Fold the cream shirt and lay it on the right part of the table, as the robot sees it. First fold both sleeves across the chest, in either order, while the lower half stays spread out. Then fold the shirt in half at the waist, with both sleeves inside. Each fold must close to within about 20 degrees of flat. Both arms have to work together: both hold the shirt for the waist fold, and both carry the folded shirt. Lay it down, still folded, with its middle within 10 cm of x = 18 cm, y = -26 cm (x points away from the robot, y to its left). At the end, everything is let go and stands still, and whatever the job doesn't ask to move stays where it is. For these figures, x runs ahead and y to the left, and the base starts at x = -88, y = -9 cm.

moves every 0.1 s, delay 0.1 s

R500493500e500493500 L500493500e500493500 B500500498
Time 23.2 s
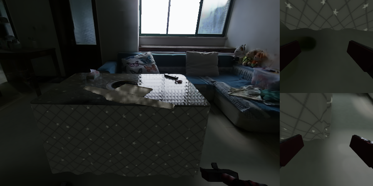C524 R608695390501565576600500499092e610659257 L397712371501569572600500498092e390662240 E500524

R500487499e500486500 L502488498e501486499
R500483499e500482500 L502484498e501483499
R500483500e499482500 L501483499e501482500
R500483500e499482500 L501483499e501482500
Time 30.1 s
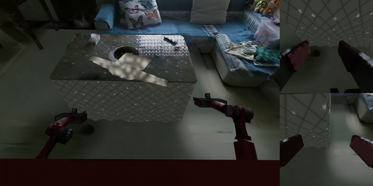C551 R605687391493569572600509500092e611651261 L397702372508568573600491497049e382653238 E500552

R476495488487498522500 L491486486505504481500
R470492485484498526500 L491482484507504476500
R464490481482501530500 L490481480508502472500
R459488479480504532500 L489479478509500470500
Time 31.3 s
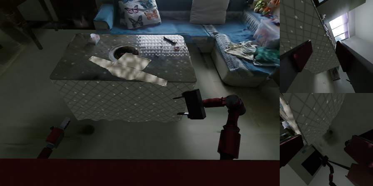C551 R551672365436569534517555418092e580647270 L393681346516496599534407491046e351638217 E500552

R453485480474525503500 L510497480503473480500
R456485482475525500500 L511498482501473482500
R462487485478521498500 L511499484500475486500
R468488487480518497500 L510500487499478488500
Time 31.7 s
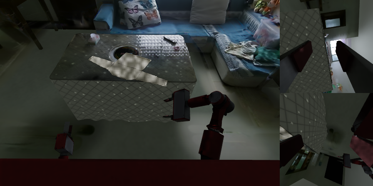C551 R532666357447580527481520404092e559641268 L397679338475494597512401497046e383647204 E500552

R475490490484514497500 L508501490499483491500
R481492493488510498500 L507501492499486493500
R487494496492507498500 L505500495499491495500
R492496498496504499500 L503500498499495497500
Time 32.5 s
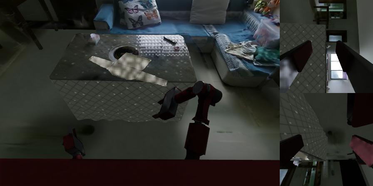C551 R523662353454587519463501407092e547634271 L401680334454500589499400500046e407648203 E500552

B505499499
B510499498
B515498498
B518497498
B518496498
B518496498
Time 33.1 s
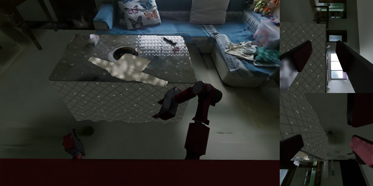C551 R525665351455587520462501407092e548636267 L402682332454500589500400500046e407651200 E500552

B518496497
B518496497
B518496497
B519496497
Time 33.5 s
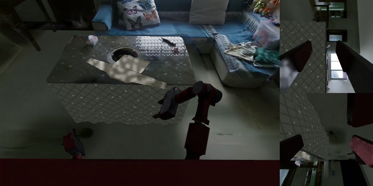C552 R522669349454587519463501407092e546641266 L399687329453500588500400500046e406656197 E500552

B519496498
B519497498
B518497497
B518496497
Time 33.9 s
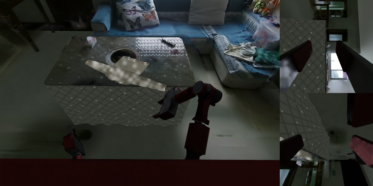C552 R525664350454587519463501407092e549635267 L403681331454500589500400500046e409650199 E500552

B518496497
B518496497
B519496498
B519496498
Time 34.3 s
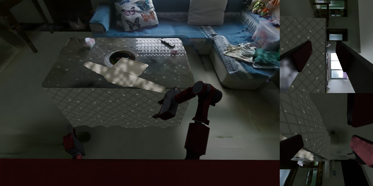C551 R525663353455587520462501407092e548634270 L402680335454500589500400500046e408649203 E500552

B519496497
B518496497
B518496497
B518496497
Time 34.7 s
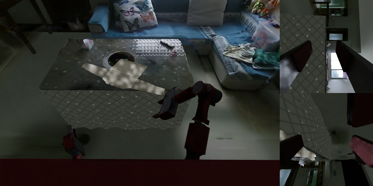C552 R523665349454587520463501407092e547636266 L401682330454500589500400500046e407651198 E500552

B518497498
B519497498
B519497497
B519496497
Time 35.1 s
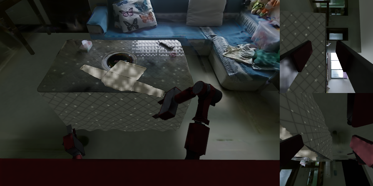C552 R523660354454587519463501407092e547631271 L400677334454500589500400500046e407646202 E500552

B518496497
B518496497
B518496498
B518496498
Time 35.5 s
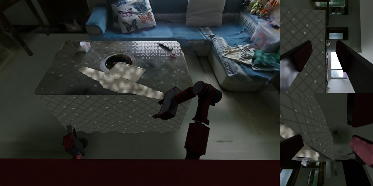C552 R527665349454587520463501407092e550637266 L404683330454500589500400500046e410651198 E500552

B519496497
B519496497
B519496497
B518496498
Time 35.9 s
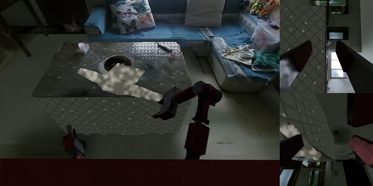C552 R526664352454587520463501407092e549636269 L403682333454500589500400500046e409650201 E500552

B518496498
B518496497
B518496497
B519497497
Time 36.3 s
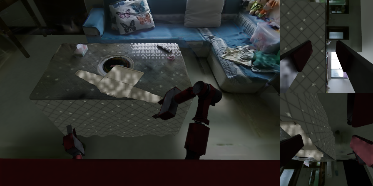C551 R527668351455587520462501408092e550640268 L404686334455500589500400500046e409654201 E500552

B519497497
B519497498
B518496498
B518496497
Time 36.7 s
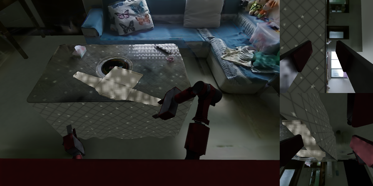C552 R525664351454587520462501407092e548636268 L402681333454500589500400500046e408650200 E500552

B518496497
B518496497
B519496497
B519496498
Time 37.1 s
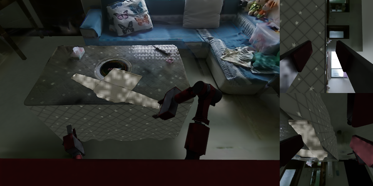C552 R527665348455587520461501408092e549636264 L403682330455500589500400500046e408651198 E500552

B519496498
B518496498
B518496497
B518496497
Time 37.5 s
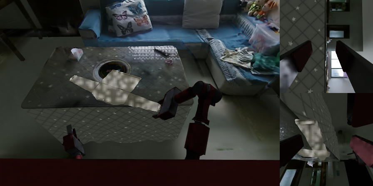C551 R526662350454587520462501407092e549634267 L403680332454500589500400500046e409648199 E500552

B518497497
B519497497
B519497497
B519496498
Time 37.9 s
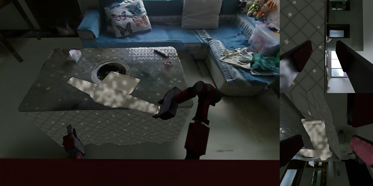C551 R525661351454587519464501407092e550633269 L403679331453500588500400500046e411647199 E500552

B519496498
B518496497
B518496497
B518496497
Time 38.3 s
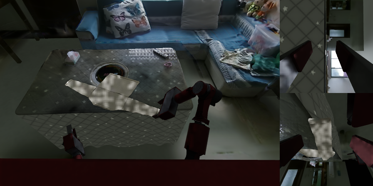C551 R524662347454587519463501407092e548634264 L402680328454500589500400500046e408648196 E500552

B518496497
B514497498
B509498499
hold
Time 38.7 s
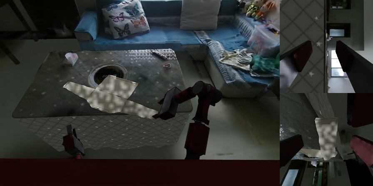C552 R525662349454587520463501407092e548634265 L402680330454500589500400500046e409648197 E500552

hold
hold
hold
R499508499
R498516499
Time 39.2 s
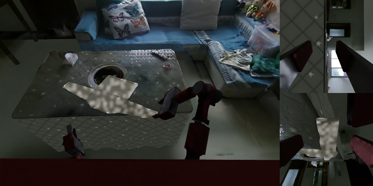C551 R529663352455587520462501407092e553634268 L406679333454500589500400500046e413648201 E500552

R498523499499500499500
R499528499
R499525499
R500520499
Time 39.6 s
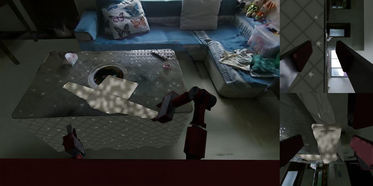C551 R528673352455587519463501407092e553635265 L406679333454500589500400500046e413648201 E500552

R500512500
R500507500
R500503499500499500460
R500501500500499500460
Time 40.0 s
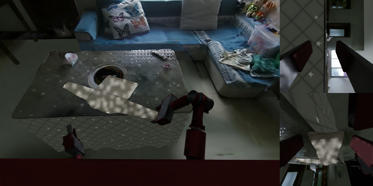C551 R528677352455587519463501407068e554636264 L406679333454500589500400500046e413648201 E500552

R500500501500500500460
R500500500500500500460
R500499500500500500460
R500500499500500500460
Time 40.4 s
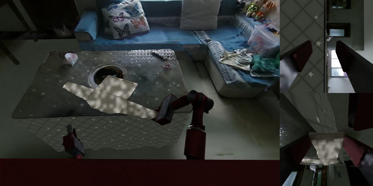C551 R528677352455587519463501407062e554636264 L406679333454500589500400500046e413648201 E500552

hold
hold
hold
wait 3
R501496501499500498490
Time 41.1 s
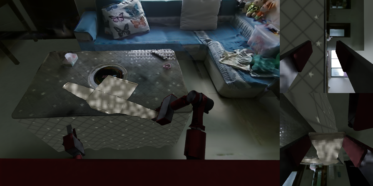C551 R528677352455587519464502407062e554636264 L406679333454500589500400500046e413648201 E500552

R501493502499499497490 L500499499
R503493504499497497490 L500499499
R504493507499495497490 L500499500
R507496511500492498490 L500498500
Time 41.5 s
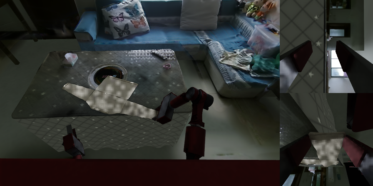C551 R529675353458590515467500406062e556635269 L406679333454500589500400500046e413648201 E500552

R510498514500490499490 L499497499
R512499517500488500490 L499497499
R513499519500487500490 L500498499
R513498519500487500490 L500498499
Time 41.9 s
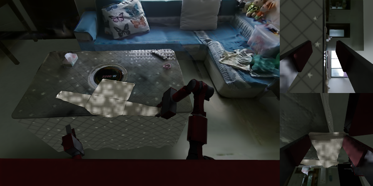C551 R533675359457590507484500401062e562633280 L406678333453500588500400500046e413647200 E500552

R513498519501487500490 L500497500501499500500
R513499518500488500490 L500497500
R512499517500488500490 L500497500
R510500515500490501490 L500497499
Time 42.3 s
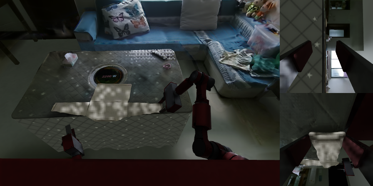C551 R539675366457590498504500400062e570630292 L406677332453500588500400500046e413647200 E500552

R509502512500492502490 L500498499
R507503509500494503490 L499498500
R505502508500495502490 L499498500
R503501505500497501490 L500498500
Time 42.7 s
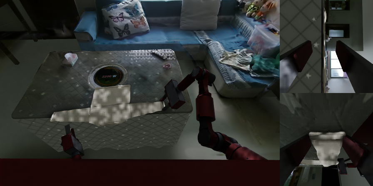C551 R542676370454589493514499401062e575627298 L405677332452499588500400499046e413647200 E500552

R502500503501498501490
R501499502
hold
hold
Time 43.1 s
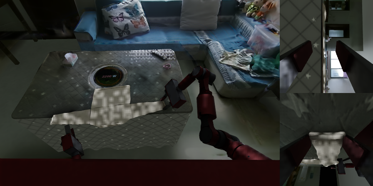C551 R542676371454588493516500401062e576626300 L405676332452499588500400499046e413647200 E500552

hold
R500499500500500500532 L495499508
R500499500500500500532 L490499517
R500498500500500500519 L489499520
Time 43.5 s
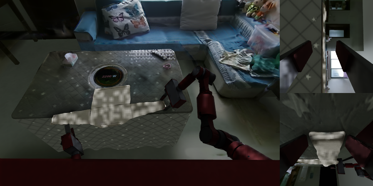C551 R542676371454588493516500401093e576626300 L403676335452500588500400500046e413648201 E500552

R500497500 L490499518
R500494501 L493499512500500500460
R500491500 L496499508500500501460
R501487500503500501500 L499500504500500500479
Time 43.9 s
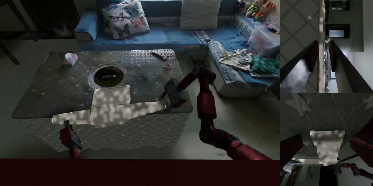C551 R542674371454588493516500401093e576626299 L400676341452499588500400499006e413649205 E500552

R501484499505501502500 L500500501500500500494
R501482497509501504500
R501481496513501505500
R501485494516503505500 L500495500500500503500
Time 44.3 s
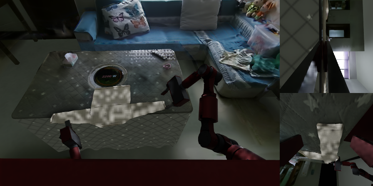C551 R543666371449586506514515402093e574630293 L400676341452500588501400500004e412650206 E500552

R502487492518504505500 L500492500499500506496
R501490489519505504460 L502484501498501513496
R501492488520506503460 L504477501497501520496
R501495486519506502477 L511469503496501528496
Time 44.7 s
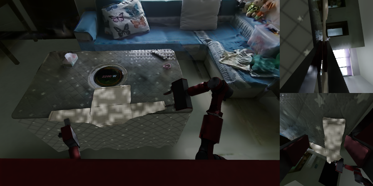C551 R544661368446576535505544411057e569639273 L401670342454493588521402503004e413649206 E500552

R500496486519507502489 L518462506495502534496
R500497485519509501500 L531460510495503539496
R500498483518509500500 L541461512495504542496
R499500482517510498500 L549466513495505542496
